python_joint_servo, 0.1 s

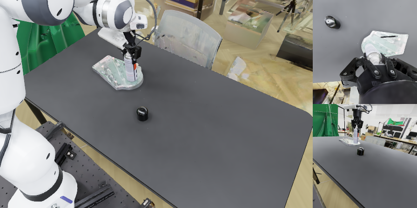R joints 11 22 9 -115 -5 138 22, 570 202 145, 0 -1 -100, 0 100 -1, 54. Camera 27 -434 828, 48 42 -77, 66 -76 0
arm.servo_j([0.187, 0.381, 0.159, -2.015, -0.082, 2.404, 0.382])
arm.gripper.move(0.054)

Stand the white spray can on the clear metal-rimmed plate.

arm.gripper.move(0.088)
